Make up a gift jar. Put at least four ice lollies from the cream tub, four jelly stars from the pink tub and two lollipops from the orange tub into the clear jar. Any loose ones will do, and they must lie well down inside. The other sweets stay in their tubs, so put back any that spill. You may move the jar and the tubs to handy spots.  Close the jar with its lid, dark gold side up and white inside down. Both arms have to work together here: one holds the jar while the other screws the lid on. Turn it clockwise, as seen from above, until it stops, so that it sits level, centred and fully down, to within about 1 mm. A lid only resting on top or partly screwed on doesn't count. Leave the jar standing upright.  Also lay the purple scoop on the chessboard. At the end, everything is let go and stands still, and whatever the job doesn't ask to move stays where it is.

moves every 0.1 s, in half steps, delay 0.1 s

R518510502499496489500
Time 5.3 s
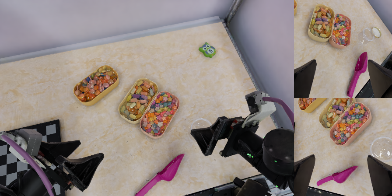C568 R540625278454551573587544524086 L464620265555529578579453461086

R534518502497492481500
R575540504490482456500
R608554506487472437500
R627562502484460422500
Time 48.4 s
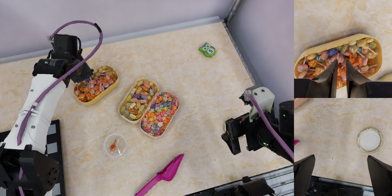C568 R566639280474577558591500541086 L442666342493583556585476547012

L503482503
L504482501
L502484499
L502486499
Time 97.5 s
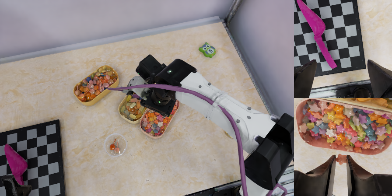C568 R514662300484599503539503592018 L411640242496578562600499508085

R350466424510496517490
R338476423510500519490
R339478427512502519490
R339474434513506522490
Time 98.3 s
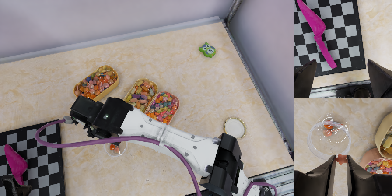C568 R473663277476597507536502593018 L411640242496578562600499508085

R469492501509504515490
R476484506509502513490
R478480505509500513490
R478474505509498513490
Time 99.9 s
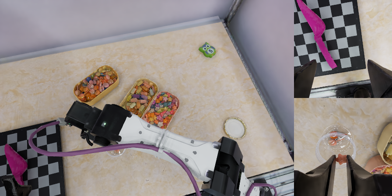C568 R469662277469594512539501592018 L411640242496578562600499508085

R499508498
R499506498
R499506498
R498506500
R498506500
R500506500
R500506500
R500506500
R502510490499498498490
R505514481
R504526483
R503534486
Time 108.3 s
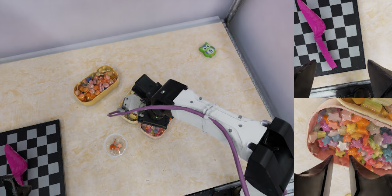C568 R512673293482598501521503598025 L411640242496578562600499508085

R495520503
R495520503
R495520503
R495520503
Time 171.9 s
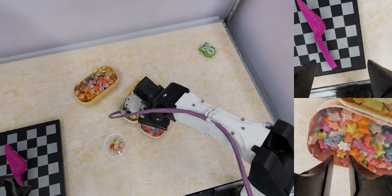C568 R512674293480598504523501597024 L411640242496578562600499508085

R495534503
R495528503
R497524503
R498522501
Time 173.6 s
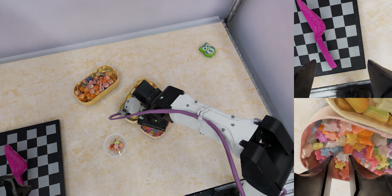C568 R511680293481598503523502597024 L411640242496578562600499508085

R500504502
R500504502
R500504502
R500504502
R500504502
R500504502
R500504502
R500504502
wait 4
R500504500500500500483
R500504500500500500483
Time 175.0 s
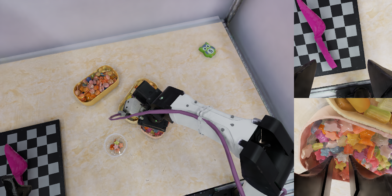C568 R511681293481598503523501597022 L411640242496578562600499508085

R500504498498500500489
R499504496498500500490
R499504496498500500490
R499504496498500500490
R501504496
R499502496
R499504496
R499504496
R501504496
R499502496
R499504496
R499504496
R501498496
R501492496
R499466496
R499440496
R499402498
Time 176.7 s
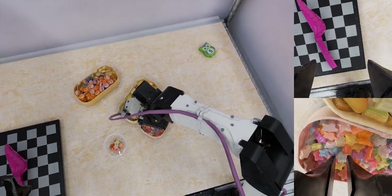C568 R511681293482598504524501597018 L411640242496578562600499508085

R499368498
R501364494
R512376486
R496402468496502499490
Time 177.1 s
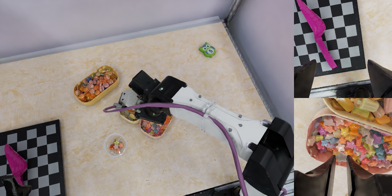C568 R509668296480598505524500597018 L411640242496578562600499508085

R474418456498504501490
R447436448499506506490
R433452446501508506490
R428466451501512506490
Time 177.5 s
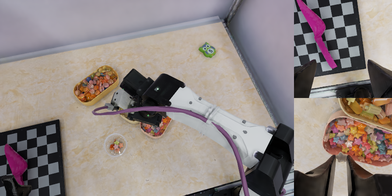C568 R502661291478597504524501597018 L411640242496578562600499508085

R447474466501512504490
R446472470503514505490
R438466474506514508490
R424462473508514510490
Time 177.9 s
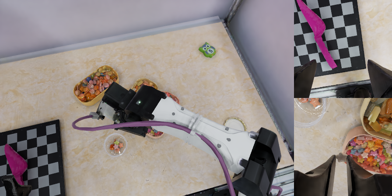C568 R492662284477597503527503596018 L411640242496578562600499508085

R436464476508512510490
R438466476506512510490
R443466482506514510490
R440464485508514510490
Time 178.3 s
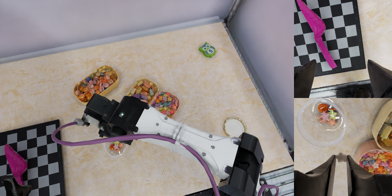C568 R481662279474597505530503595018 L411640242496578562600499508085

R449466483508512508490
R461466484507510506490
R475464494507508506490
R487470501507508506490
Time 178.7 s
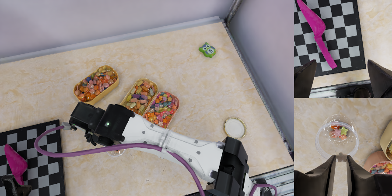C568 R472663275472596507533503594018 L411640242496578562600499508085

R497476503505506503490
R497482505505504503490
R495486503505504503490
R496492501506502501490
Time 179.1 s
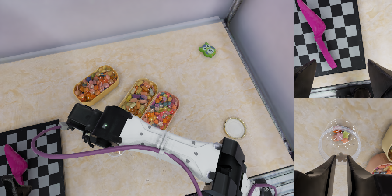C568 R470663275471595508535503594018 L411640242496578562600499508085

R498498500506502501490
R500500498
R502496499
R501484502
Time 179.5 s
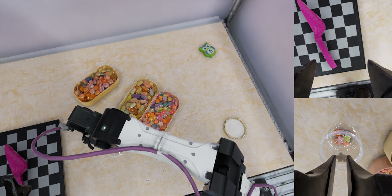C568 R469665274470595508535503593018 L411640242496578562600499508085

R501480502
R505480503
R505480503
R506480501
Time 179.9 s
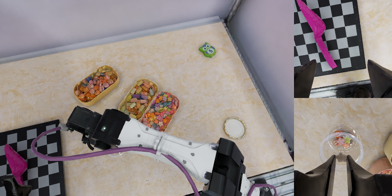C568 R469665274470595509536503593018 L411640242496578562600499508085

R506480501
R506482501
R506482499
R504482501
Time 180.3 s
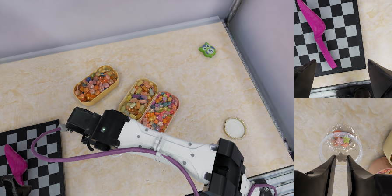C568 R469666275471595510536501593018 L411640242496578562600499508085

R502482500
R500482500
R498482501
R496482501
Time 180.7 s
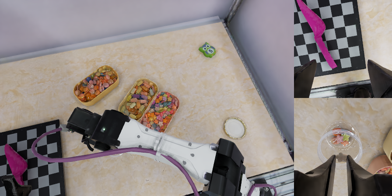C568 R470666274472596510536501593018 L411640242496578562600499508085

R495482503
R495484503
R496488501
R498496501
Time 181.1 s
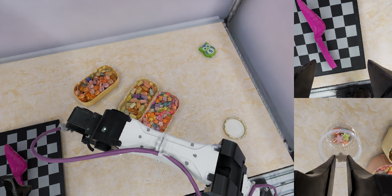C568 R470664275470595511536501593018 L411640242496578562600499508085

hold
R498504500
hold
R498504500
R500504500
R500504500
R500504500
R500518500
R498532500
R499546498
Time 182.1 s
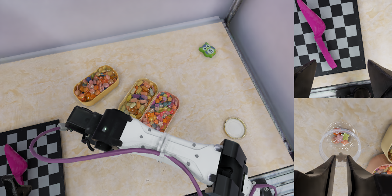C568 R470663275469595511536501593018 L411640242496578562600499508085

R501556496
R503556497
R499540498
R499536498
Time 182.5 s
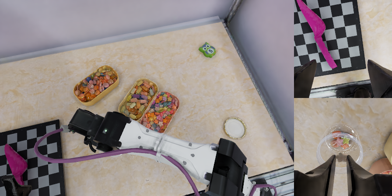C568 R470668275470595511536501593018 L411640242496578562600499508085

R500536498
R503540495
R503538495
R503538495
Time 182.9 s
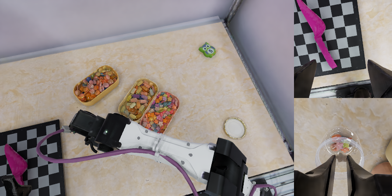C568 R469670275469594511536501593018 L411640242496578562600499508085

R503540495
R505536495499500498514
R505530495499500498508
R506526493499500496506
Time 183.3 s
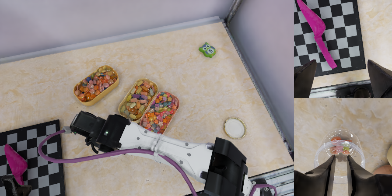C568 R469672275468594512536501593023 L411640242496578562600499508085

R508524494
R508524494
R508522494
R505516497
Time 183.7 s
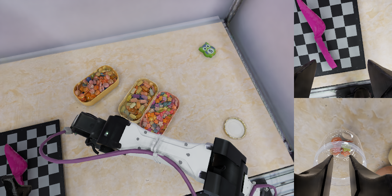C568 R469674274469594511536501593026 L411640242496578562600499508085

R502512499
R502508500
R502508500
R502506500
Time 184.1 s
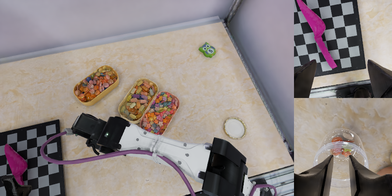C568 R469675274469595511536501593026 L411640242496578562600499508085

R502506500
R502506500
R502506500
R502504500
R500504500
R500504500
R500504500
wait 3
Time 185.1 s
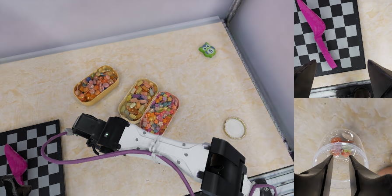C568 R470676274470595511536500593026 L411640242496578562600499508085

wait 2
R500480500
R500464500
R500424500
R498386501
R500390502
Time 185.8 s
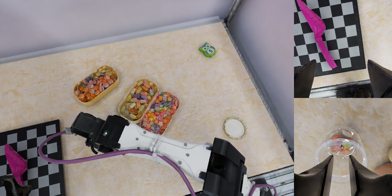C568 R469671274470595511536500593026 L411640242496578562600499508085

R511418499
R549466543491512485500
R577496589487522476500
R591506632486532474500
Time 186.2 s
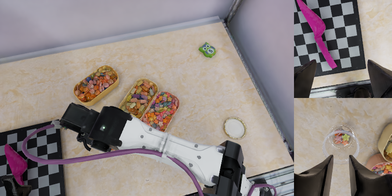C568 R468657276468594512537501593026 L411640242496578562600499508085

R606508662484538473500
R593528624487530478500
R574552568488516483500
R553546511487502485500
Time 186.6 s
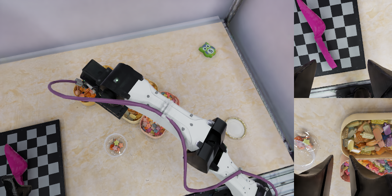C568 R480662302480597514557500582026 L411640242496578562600499508085

R517514490495494497500
R493474502504494509500
R493470502504494509500
R496468499502494509500
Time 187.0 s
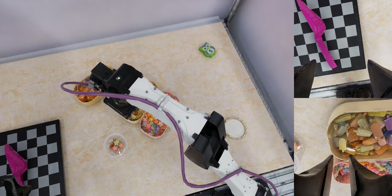C568 R485669302488599509559500581026 L411640242496578562600499508085

R498468500502494507500
R498468500502496507500
R498470500502496507500
R498476500502498507500
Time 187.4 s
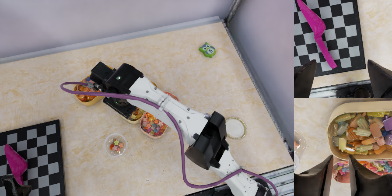C568 R485668302487599509557500582026 L411640242496578562600499508085

R499484498
R500498498
R500512498
R502518499
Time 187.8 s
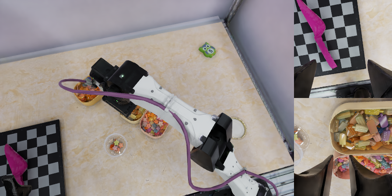C568 R484663302483598511556500583026 L411640242496578562600499508085

R502516500
R500512500
R500510502
R500508502
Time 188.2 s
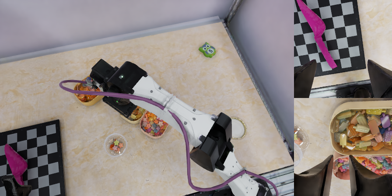C568 R484664302484598510556501583026 L411640242496578562600499508085

R501508502
R502508500
R502506500
R502506500
R502506500
R500506500
R500506500
R500506500
R503508503
R503512503499498498500
R503514503
R502520500
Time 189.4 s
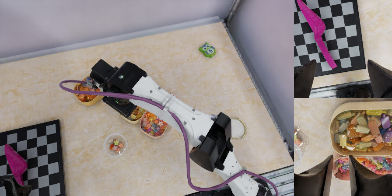C568 R484665302484598510556501583026 L411640242496578562600499508085

R502524500
R500524500
R498518501
R495514503
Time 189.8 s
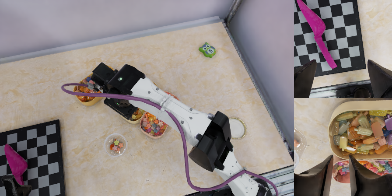C568 R485669301486599509556501583026 L411640242496578562600499508085

R495508505
R493504504503498505500
R495504505503498505500
R495504503503498505500
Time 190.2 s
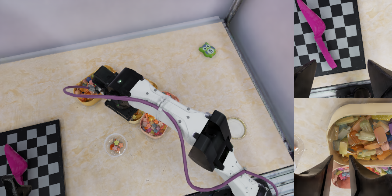C568 R485673301486599508556501583026 L411640242496578562600499508085

R497506503
R497502503505498505500
R498502501503498505500
R496496501503498505500
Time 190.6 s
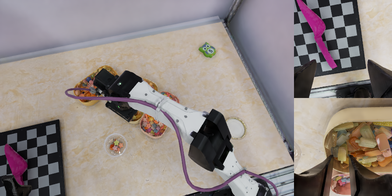C568 R485677301487599508556500583025 L411640242496578562600499508085

R495490503502498507500
R496488501502500507500
R496486501503500505500
R500500500500500500500
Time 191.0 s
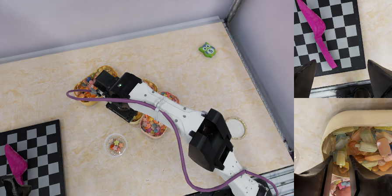C568 R485679301487599509555500583025 L411640242496578562600499508085

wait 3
R498492500501500502500
R496486501503500505500
R496488501503498505500
R498488501503500505500
R498488501
R498488501
R498488501
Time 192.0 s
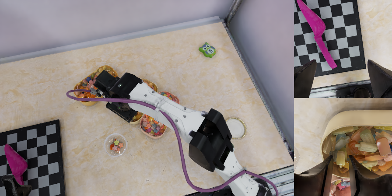C568 R485679301486599509555500583025 L411640242496578562600499508085

R498488501
R498488501
R496488499
R498488501
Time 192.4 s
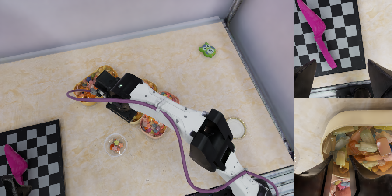C568 R485679301486599509555500583025 L411640242496578562600499508085

R498488501
R498490501
R498490500
R498490500
R500490500
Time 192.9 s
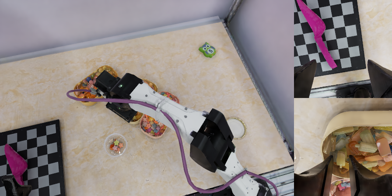C568 R485679302485598509555500583025 L411640242496578562600499508085

R500492500
R502496500
hold
hold
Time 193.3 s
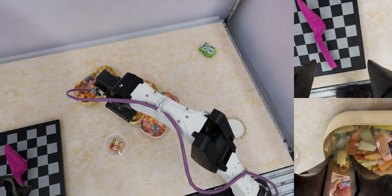C568 R484678302484598510555501583025 L411640242496578562600499508085

hold
R502496500
R504494499
R502494500
R502494499
R502494499
R502494500
R504494501
R502494500
R500494502
R500494502
R497494503
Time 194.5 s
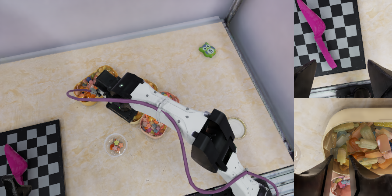C568 R485677301485598509555501583025 L411640242496578562600499508085

R497494503
R497496503
R497498503
hold
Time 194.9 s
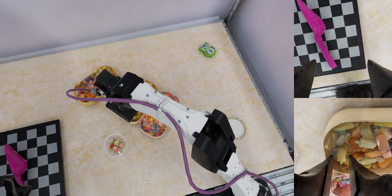C568 R485677301485598509555501583025 L411640242496578562600499508085

R498506501
R498514501
R500516500
R500520500
R500526500
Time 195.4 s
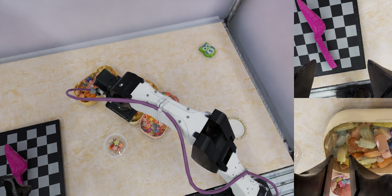C568 R484676301484598510555501583025 L411640242496578562600499508085

R500526500
R502526499
R503522497
R505522497
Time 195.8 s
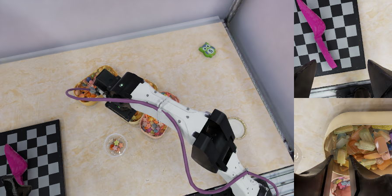C568 R484677302483598510555501583025 L411640242496578562600499508085

R505522497499498498480
R505522497499498498480
R505520497499498498488
R503518497
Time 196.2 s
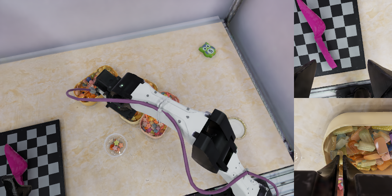C568 R484677302483598511555500583004 L411640242496578562600499508085

R505518495
R505516495
R505516497
R505516497
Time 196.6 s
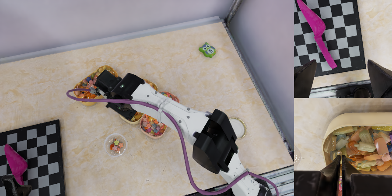C568 R484677302482598511555500584002 L411640242496578562600499508085

R503516495
R503516497
R505514497
R505514497
R503514497
R503514497
R503514497
R503512497
R503510497
R503494497
R503480497
R503456497
R505434497
R502434499499500498521
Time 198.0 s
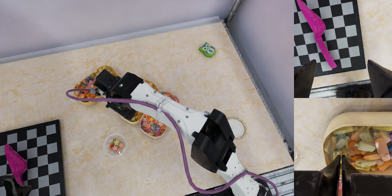C568 R484677302485598510554500584002 L411640242496578562600499508085

R498440501501500502521
R498454500503502503515
R500468500
R497470503
